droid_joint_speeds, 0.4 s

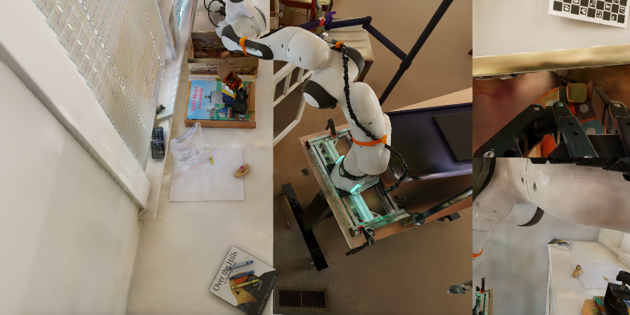R joints -33 32 -36 -82 12 119 -137, 338 -663 43, -6 -24 -97, -94 35 -3, 32. Camera 657 392 1080, -13 -44 -89, -96 29 0

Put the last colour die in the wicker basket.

[0.12, -0.20, -0.07, -0.02, -0.11, -0.17, 0.07, 0.65]
